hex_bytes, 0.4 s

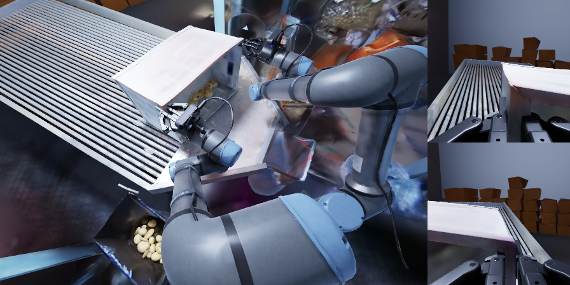R 120 480 759, -82 -1 57, 57 -6 82, 10. L -189 480 386, -80 0 59, 59 -10 80, 11. Camera 800, 0 89 46, 100 0 0

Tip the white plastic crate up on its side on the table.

8127CA7927EC80F7F6FFF8157947958068117F4FFF
